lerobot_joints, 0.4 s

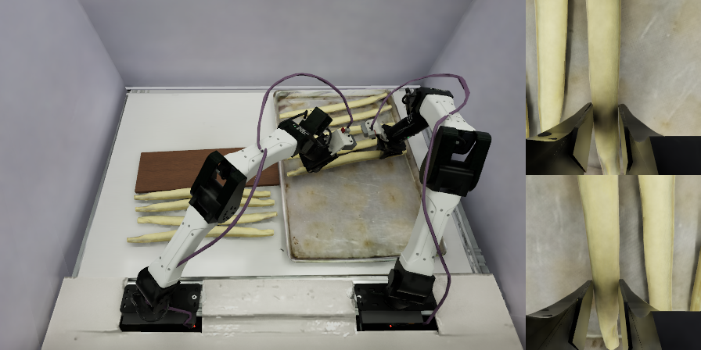R joints -13 134 113 -76 -29 -113, 440 -350 45, -1 49 -87, 99 13 6, 26. L joints -46 143 126 -40 14 24, 392 -136 49, 19 -56 -81, -96 -28 -4, 26. Camera -109 45 859, 50 -1 -87, -1 -100 1
{"right_j1.pos": -13.4, "right_j2.pos": 133.9, "right_j3.pos": 112.9, "right_j4.pos": -76.1, "right_j5.pos": -28.6, "right_j6.pos": -113.3, "right_grip.pos": 31, "left_j1.pos": -46.1, "left_j2.pos": 143.5, "left_j3.pos": 126.5, "left_j4.pos": -39.6, "left_j5.pos": 14.4, "left_j6.pos": 24.3, "left_grip.pos": 31}

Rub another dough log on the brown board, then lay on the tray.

{"right_j1.pos": -13.4, "right_j2.pos": 135.3, "right_j3.pos": 110.7, "right_j4.pos": -73.8, "right_j5.pos": -29.5, "right_j6.pos": -113.6, "right_grip.pos": 54, "left_j1.pos": -46.2, "left_j2.pos": 144.7, "left_j3.pos": 124.5, "left_j4.pos": -36.7, "left_j5.pos": 14.8, "left_j6.pos": 25.3, "left_grip.pos": 55}
